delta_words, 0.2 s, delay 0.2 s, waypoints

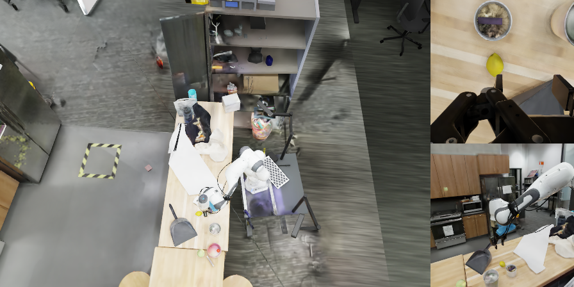R -103 2537 684, 0 100 1, 20 1 -98, 58. Camera 2787, -1 89 46, 100 1 0

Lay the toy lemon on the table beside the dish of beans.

done
